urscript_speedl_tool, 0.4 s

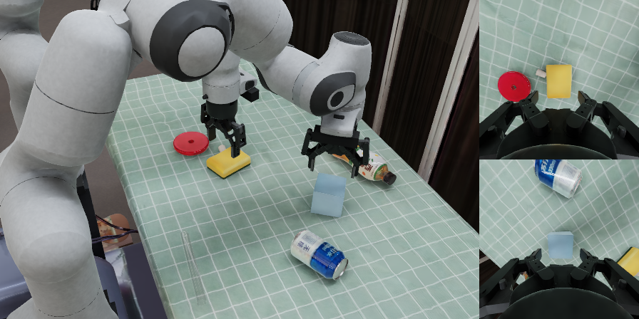R 213 790 928, 0 100 0, -96 0 27, 85. L -40 827 1067, 1 100 2, 66 1 -75, 85. Camera 901, 0 63 77, 100 0 0

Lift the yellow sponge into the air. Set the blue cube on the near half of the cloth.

speedl(in_tool([-0.002, -0.001, 0.089, 0.01, -0.01, -0.03]), a=5) # right
rq_move(0) # right
speedl(in_tool([0.004, -0.001, 0.071, -0.01, 0.01, -0.01]), a=5) # left
rq_move(0) # left
